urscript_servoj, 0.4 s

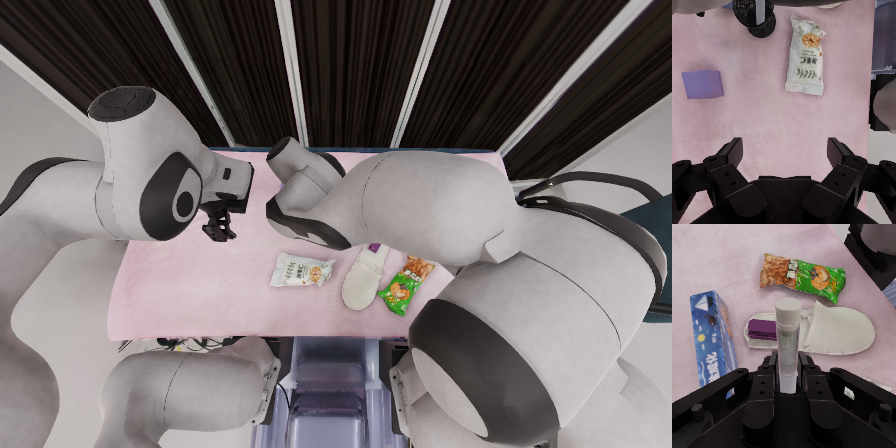R joints 25 16 14 -122 -19 106 116, 380 -22 151, -21 -50 -84, -93 37 1, 19. L joints 0 -41 0 -153 -1 113 46, 333 244 323, 1 -1 -100, -100 1 -1, 85. Camera 112 -2 863, 37 3 -93, 6 -100 -1
servoj([0.4354, 0.2712, 0.2452, -2.1306, -0.3301, 1.8585, 2.0273]) # right
rq_move(197) # right
servoj([-0.0019, -0.7078, -0.0069, -2.6736, -0.0174, 1.9715, 0.7954]) # left
rq_move(0) # left

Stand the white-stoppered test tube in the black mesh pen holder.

servoj([0.4428, 0.3127, 0.2400, -2.1092, -0.3542, 1.8850, 2.0469]) # right
rq_move(254) # right
